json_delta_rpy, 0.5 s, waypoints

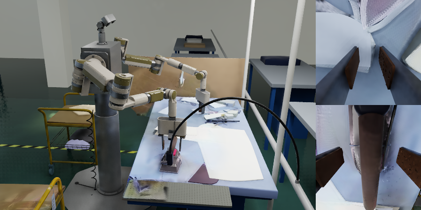R 443 -320 94, 0 0 -100, -100 9 0, 84. L 627 440 19, 0 1 -100, 51 -86 -1, 30. Camera 525 -1773 869, -10 93 -34, 99 11 0

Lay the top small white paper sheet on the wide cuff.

{"right": {"rotation": {"roll": 0.0, "pitch": 0.0, "yaw": -0.1}}, "left": {"position": {"x": -0.2, "y": -0.6, "z": -8.5}, "rotation": {"roll": 0.0, "pitch": 0.0, "yaw": 0.1}, "grip": 0.34}}
